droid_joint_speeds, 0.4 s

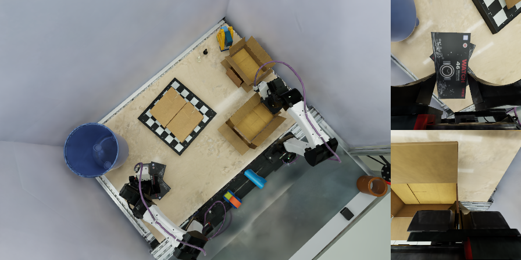R joints -14 76 67 -72 -3 -17, 203 -355 160, 15 1 -99, 5 -100 0, 2. L joints 15 90 68 -48 23 45, 328 349 121, 40 -29 -87, -57 -82 1, 80. Camera 276 84 1353, 8 -7 -99, -66 -75 0

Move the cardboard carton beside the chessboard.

[0.01, 0.00, 0.02, 0.00, 0.00, 0.01, 1.00, 0.00, 0.00, 0.00, 0.00, 0.00, 0.00, 0.19]
